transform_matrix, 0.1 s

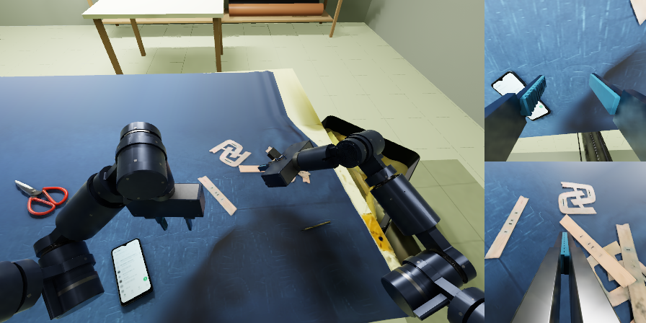R 631 -69 75, 45 55 -71, 77 -64 0, 0. L 424 166 86, -1 1 -100, 0 -100 -1, 59. Base. Head 0 49. Camera 151 0 652, 66 0 -75, 0 -100 1
right matrix: 0.455 0.770 0.448 0.631 0.543 -0.638 0.545 -0.069 0.706 -0.005 -0.708 0.075; gripper: 0.000
left matrix: 1.000 -0.001 -0.008 0.424 -0.001 -1.000 0.009 0.166 -0.008 -0.009 -1.000 0.086; gripper: 0.059
base: 0.000 0.000 0.000
head: 0.000 0.847

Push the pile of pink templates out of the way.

right matrix: 0.454 0.770 0.450 0.631 0.543 -0.639 0.545 -0.069 0.707 -0.003 -0.707 0.075
left matrix: 1.000 0.001 -0.009 0.424 0.001 -1.000 0.010 0.166 -0.009 -0.010 -1.000 0.086; gripper: 0.058
base: 0.010 0.003 -0.003
